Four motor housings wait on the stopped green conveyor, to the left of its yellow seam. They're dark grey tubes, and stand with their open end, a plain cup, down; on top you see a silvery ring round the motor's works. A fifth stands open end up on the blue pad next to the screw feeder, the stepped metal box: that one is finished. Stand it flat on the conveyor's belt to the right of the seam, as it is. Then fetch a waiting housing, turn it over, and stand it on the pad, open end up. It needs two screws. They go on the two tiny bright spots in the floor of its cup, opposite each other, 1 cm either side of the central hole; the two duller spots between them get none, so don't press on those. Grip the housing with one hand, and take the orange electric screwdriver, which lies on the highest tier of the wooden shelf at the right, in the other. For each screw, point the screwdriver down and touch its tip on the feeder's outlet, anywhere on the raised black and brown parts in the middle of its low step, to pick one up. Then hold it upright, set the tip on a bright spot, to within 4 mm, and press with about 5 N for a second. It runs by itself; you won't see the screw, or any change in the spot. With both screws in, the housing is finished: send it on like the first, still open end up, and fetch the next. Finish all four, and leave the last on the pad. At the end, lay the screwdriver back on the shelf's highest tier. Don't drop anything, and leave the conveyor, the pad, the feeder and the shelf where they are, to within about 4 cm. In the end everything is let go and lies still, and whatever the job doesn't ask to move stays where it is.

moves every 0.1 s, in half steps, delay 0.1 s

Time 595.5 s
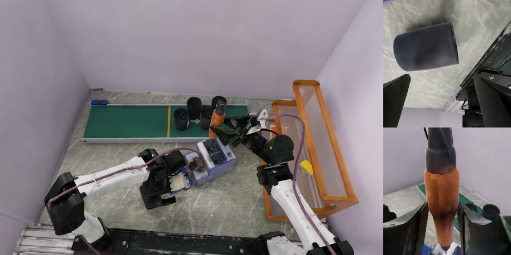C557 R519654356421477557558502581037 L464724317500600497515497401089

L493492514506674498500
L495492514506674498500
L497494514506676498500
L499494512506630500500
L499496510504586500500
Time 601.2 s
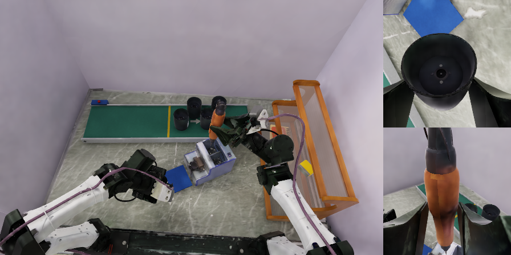C557 R519654356421477557558502581037 L466719328549585521475536410069

L566452530504470436490
L566450532506468435490
L568448536506468433490
L568446536508468433490
L569444538508468433490
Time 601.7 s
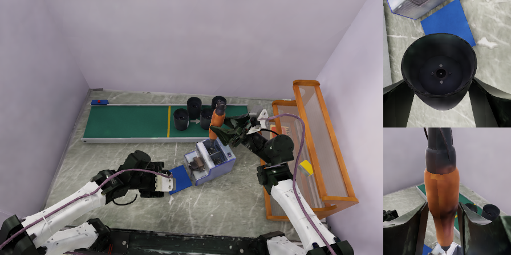C557 R519654356421477557558502581037 L471719331562572532506536407069

L567438540510468431490
L565436544512466433490
L563432546514464433490
L563430546516464433490
L565432544516464433490
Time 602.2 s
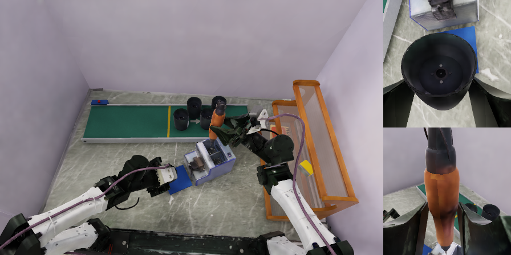C557 R519654356421477557558502581037 L477720336569556545537527411069

L561438544516462433490
L559438544516462433490
L555436545516462431490
L553432545518460429490
R479510481502506504490 L549438541520468435490
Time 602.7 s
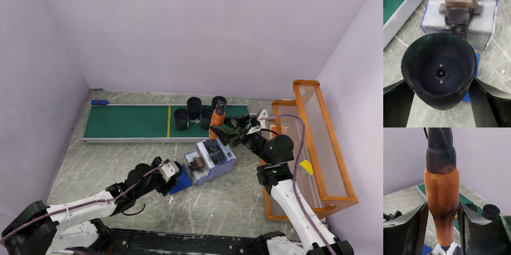C557 R519654356421477557558502581037 L483724339568543559559516421069

R458518463506514506490 L544446535520474443490
R443528448509520509490 L540450534521480449490
R453516457508518507490 L536438526523486454490
R477524477513526509490 L529448516524492460490
R492536493515534511490 L521462509524498464490
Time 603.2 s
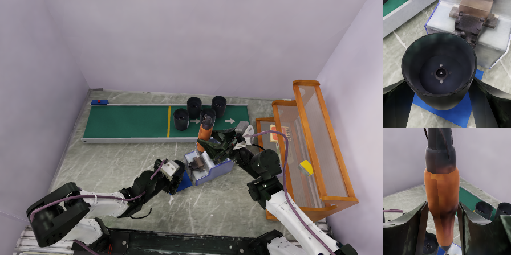C557 R508660347422476557559502581037 L487730344563532571574504433069

R494552494515536511490 L516478503522500471490
R487556489513526509490 L512482499520502473490
R496536496515520509490 L512472499520502475490
R506520506517518511490 L508480495515502481490
R506512504515514511490 L506484494513504485490
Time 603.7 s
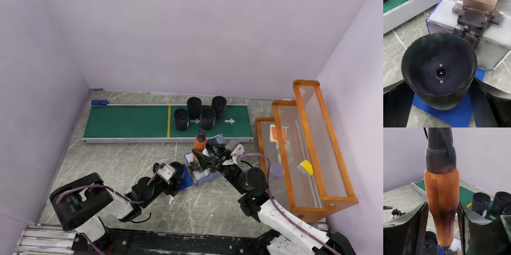C557 R506673345431473567569501572037 L486734344563522574576501435069

R502500498513508509490 L508484494509504489490
R497496492512502507490 L507488492507504492490
R497498492510500507490 L505492492508504494490
R495506492508500505490 L505494492506504494490
R494516494506500504490 L503496490506504496490
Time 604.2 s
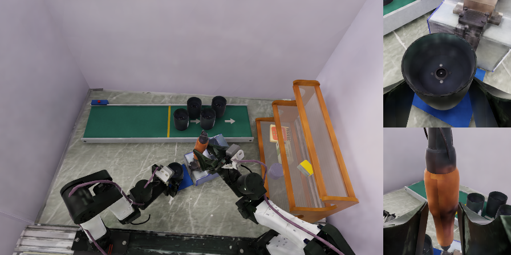C557 R507676346435468569573500569037 L486734343564517575576500435069

R494518494 L503498490504504498490
R494516492 L503502488
R495510492506498502490 L501504488
R495502490506498502490 L503504488
R493496490506498502490 L503504490
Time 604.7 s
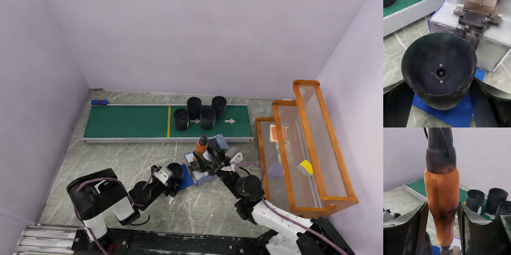C557 R507680346435469570573500568037 L486734343564515575576499435069

R493496490504498502490 L503504490
R494498492 L503504490
R494498492 L503504490
R494498492 L503504490
R496500496 L503504490
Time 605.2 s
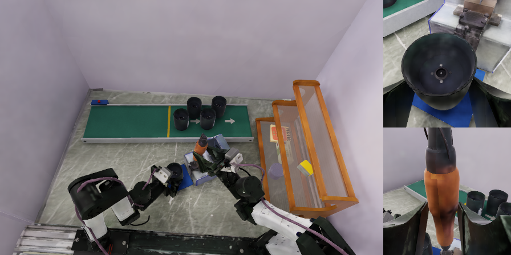C557 R506679345435467569573499568037 L486734343564514575576499435069

L501504492
R500504502 L501504492
R500504502 L502504494
R502504502 L502504494
L502504496
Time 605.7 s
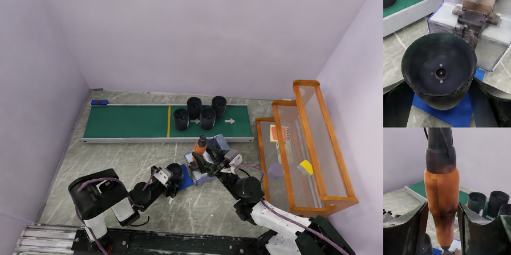C557 R506679345435467568573499569037 L486734343564514575576500435069

L502504496
L502504496
L502504496
L502504496
L502504496
L502504498
L502504498
L502504498
L502504498
R496514502498498498490 L502502498
R492526506494498496490 L500498498
R492538505492498495490
R496540498492498493490
R501532492494498494490
R501538488492498495490
R499536492492498493490
